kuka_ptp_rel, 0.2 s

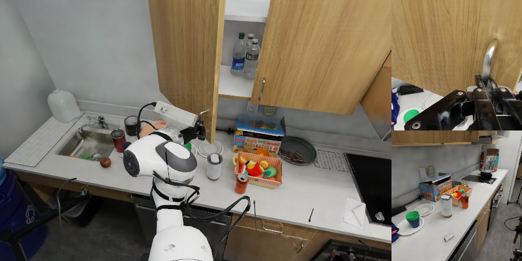R joints 14 -47 9 -146 -67 142 -95, 472 102 588, 90 -31 -31, -33 -94 -1, 9. Camera -143 -23 1122, 72 16 -67, 22 -98 0

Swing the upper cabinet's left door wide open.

PTP_REL {A1 1.44, A2 -0.38, A3 3.19, A4 0.45, A5 2.52, A6 -3.18, A7 0.76}
GRIP(0.4)
